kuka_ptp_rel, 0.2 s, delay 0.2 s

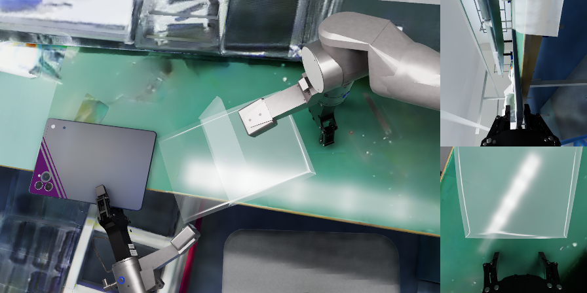R joints 80 18 -108 -81 18 35 58, 395 -11 14, -4 10 -99, 92 38 0, 70. L joints 47 6 -3 -91 66 15 47, 251 392 4, 91 42 0, 0 0 -100, 25. Camera 147 3 850, 23 19 -96, 5 -98 -18

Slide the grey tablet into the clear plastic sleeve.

L: PTP_REL {A1 0.59, A2 3.25, A3 -1.08, A4 1.00, A5 -0.66, A6 -4.24, A7 0.28}
L: GRIP(29.8)
